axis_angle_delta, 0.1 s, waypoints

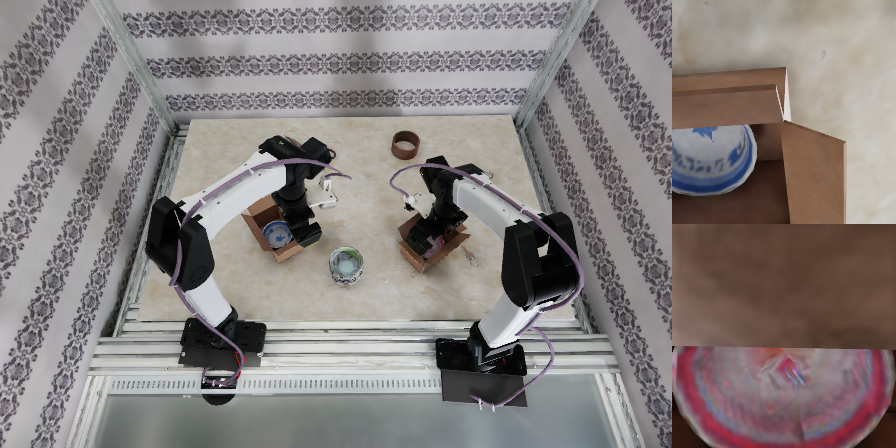R 273 -195 78, 1 1 -100, 71 -71 0, 92. L 242 142 156, -1 2 -100, -83 -56 0, 92. Camera -193 -7 925, 50 6 -87, 9 -100 -2

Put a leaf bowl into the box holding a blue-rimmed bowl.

right position: -0.7 -0.2 3.3; rotation: -0.64 0.76 0.15 1.4; gripper: 9.3
left position: -2.9 -6.2 0.0; rotation: -0.09 -0.15 0.98 3.8; gripper: 9.3
